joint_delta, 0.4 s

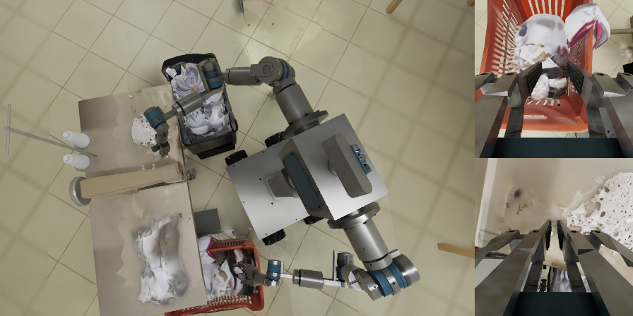R joints 143 -55 -124 -67 45 87 10, 571 -430 42, 31 0 -95, 3 -100 1, 11. L joints -84 -79 121 -96 3 58 -19, 482 312 -104, 46 -12 -88, -28 -96 -1, 46. Torso joints 23. Base. Camera 306 -40 1394, -7 -14 -99, -90 43 0

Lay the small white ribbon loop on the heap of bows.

R499515507509504487493489 L500500500500500500500502 B500500500
